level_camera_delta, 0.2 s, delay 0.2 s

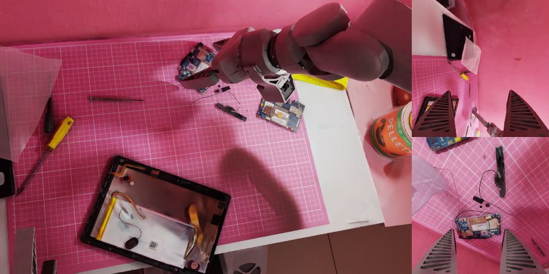R 121 715 333, -37 89 28, -61 0 -79, 102. L -126 559 -31, -14 36 92, -5 -93 36, 119. Camera 739, 17 96 24, 98 -18 0

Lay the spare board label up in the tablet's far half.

R499504500500500500499
